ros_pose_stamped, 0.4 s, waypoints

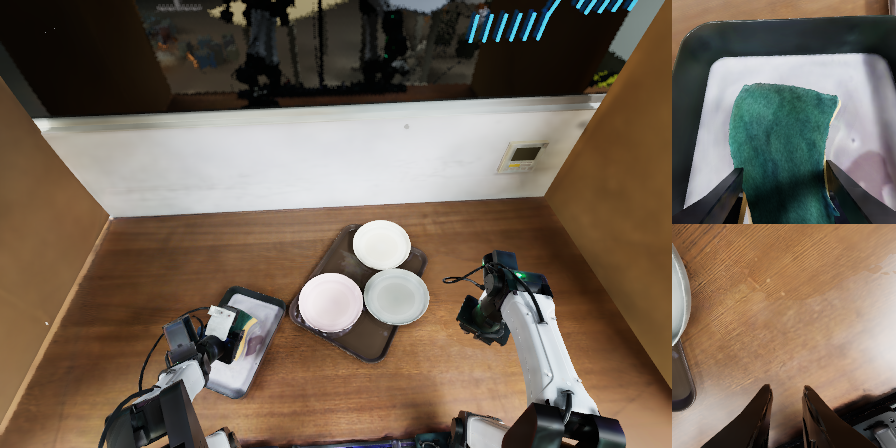R 211 -297 151, 7 -1 -100, -60 -80 -4, 19. L 293 281 46, 68 -25 -69, -37 -93 -3, 45. Camera -69 26 889, 65 -3 -76, -6 -100 -1
right_pose: {position: {x: 0.2108, y: -0.2971, z: 0.1505}, orientation: {x: -0.947, y: 0.318, z: -0.035, w: 0.008}}
right_gripper: {position: 0.0190}
left_pose: {position: {x: 0.2928, y: 0.2806, z: 0.0456}, orientation: {x: 0.900, y: -0.181, z: 0.391, w: 0.062}}
left_gripper: {position: 0.0453}

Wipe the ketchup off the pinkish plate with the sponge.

right_pose: {position: {x: 0.1959, y: -0.3140, z: 0.1501}, orientation: {x: -0.953, y: 0.302, z: -0.032, w: -0.011}}
right_gripper: {position: 0.0196}
left_pose: {position: {x: 0.2815, y: 0.2733, z: 0.0296}, orientation: {x: 0.907, y: -0.178, z: 0.372, w: 0.081}}
left_gripper: {position: 0.0043}
